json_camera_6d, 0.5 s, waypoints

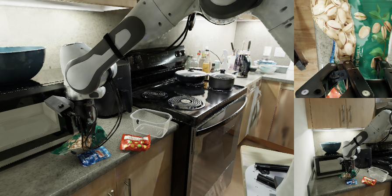R -233 151 716, 0 94 35, -72 -24 65, 35. Camera 475, 0 -94 -34
{"arm": {"position": [-0.233, 0.151, 0.716], "rotation": [-0.691, 0.254, -0.677, -0.723, -0.240, 0.648], "gripper": 0.035}}

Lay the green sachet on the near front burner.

{"arm": {"position": [-0.227, 0.118, 0.698], "rotation": [-0.690, 0.244, -0.681, -0.724, -0.234, 0.649], "gripper": 0.000}}
